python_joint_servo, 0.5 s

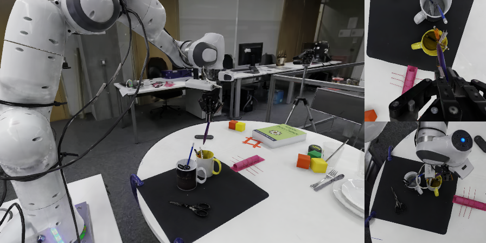R joints 8 21 2 -100 -2 117 -5, 621 103 255, -7 -4 -100, -27 96 -2, 10. Camera 125 -579 576, 44 82 -37, 88 -48 -3
arm.servo_j([0.134, 0.359, 0.043, -1.745, -0.037, 2.035, -0.082])
arm.gripper.move(0.010)

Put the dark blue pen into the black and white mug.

arm.servo_j([0.146, 0.368, 0.032, -1.723, -0.069, 2.005, -0.055])
arm.gripper.move(0.000)
